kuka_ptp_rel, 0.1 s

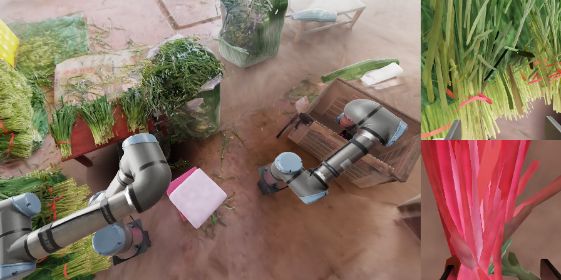R joints -167 -151 -83 -43 109 68, 99 -1090 30, 28 19 -94, -55 84 1, 88. L joints 5 -48 -128 -85 86 22, 130 691 503, 6 16 -99, 95 -30 1, 88. Camera -183 61 1347, 44 -19 -88, -39 -92 0

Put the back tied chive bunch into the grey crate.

R: PTP_REL {A1 0.02, A2 0.18, A3 -0.07, A4 -0.05, A5 0.00, A6 0.02}
R: GRIP(87.4)
L: PTP_REL {A1 0.46, A2 0.10, A3 -0.03, A4 -0.09, A5 0.02, A6 0.31}
L: GRIP(87.2)
